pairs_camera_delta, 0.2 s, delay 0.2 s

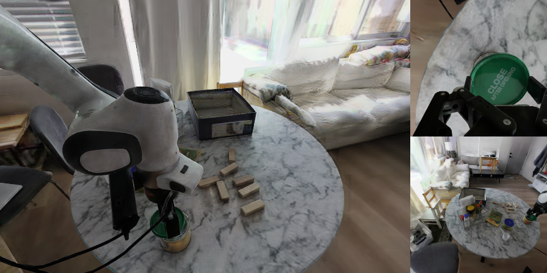R -95 215 518, -2 82 57, -39 -53 75, 83. Camera 565, 0 -81 -58

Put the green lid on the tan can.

position x=+11 y=+15 z=+18 rotation rx=+1.2 ry=+1.0 rz=-0.1 grip=-16
